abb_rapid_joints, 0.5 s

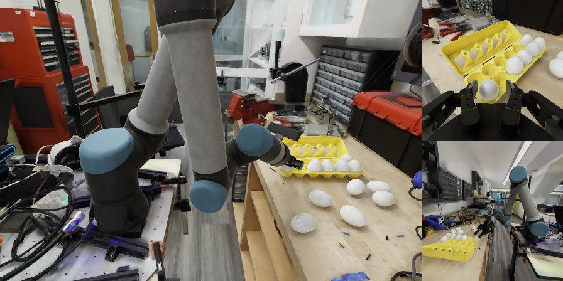R joints -198 -63 143 -205 -43 -45, 513 160 71, 60 57 -56, 68 -73 -2, 53. Camera 223 -465 455, 4 90 -44, 100 -4 2
MoveAbsJ [-198.5,-62.7,143.5,-205.3,-43.0,-45.3], vmax, fine, tool0;
g_MoveTo 52.6;

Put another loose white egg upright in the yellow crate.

MoveAbsJ [-187.2,-79.9,125.2,-152.3,-82.2,-22.0], vmax, fine, tool0;
g_MoveTo 59.8;
